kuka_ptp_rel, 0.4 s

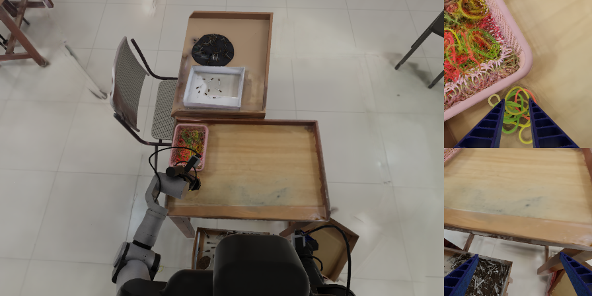R joints 49 -22 15 -143 -7 30 -88, 238 -212 104, 80 14 -58, 18 -98 0, 103. L joints -30 23 -14 -83 29 68 101, 486 169 21, 44 -23 -87, -51 -86 -4, 32. Camera 73 36 1221, 42 1 -91, 2 -100 0

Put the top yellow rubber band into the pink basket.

L: PTP_REL {A1 0.51, A2 1.36, A3 0.80, A4 -6.40, A5 0.45, A6 5.19, A7 -2.07}
L: GRIP(30.4)
